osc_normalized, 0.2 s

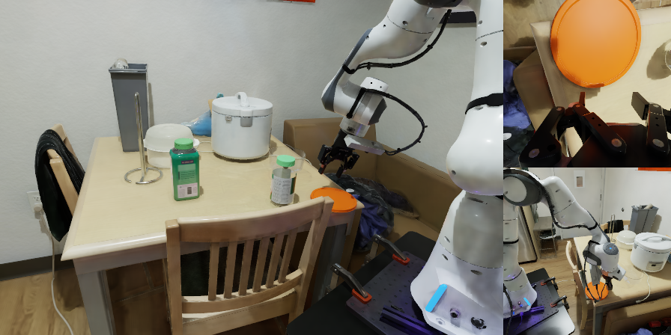R 473 -225 71, 21 18 -96, 44 86 26, 70. Camera -59 642 516, 67 -62 -41, -66 -75 6

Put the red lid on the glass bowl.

[-0.147, -0.021, 0.011, 0.117, -0.101, -0.145, -0.60]
